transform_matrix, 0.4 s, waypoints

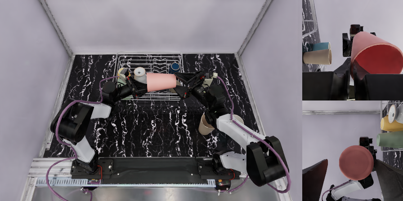R 328 -96 273, 79 62 2, 1 2 -100, 87. L 329 27 222, 46 -89 7, 0 8 100, 5. Camera -174 12 952, 50 1 -86, 0 -100 -1
right matrix: 0.616 0.006 0.788 0.328 -0.788 0.018 0.615 -0.096 -0.010 -1.000 0.016 0.273; gripper: 0.087
left matrix: 0.890 0.004 0.455 0.329 0.453 0.085 -0.887 0.027 -0.042 0.996 0.074 0.222; gripper: 0.005

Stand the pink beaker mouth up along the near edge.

right matrix: 0.666 0.065 0.743 0.330 -0.737 -0.095 0.669 -0.112 0.114 -0.993 -0.015 0.265; gripper: 0.088
left matrix: 0.899 0.013 0.438 0.313 0.438 -0.028 -0.898 0.091 0.001 1.000 -0.030 0.251; gripper: 0.000
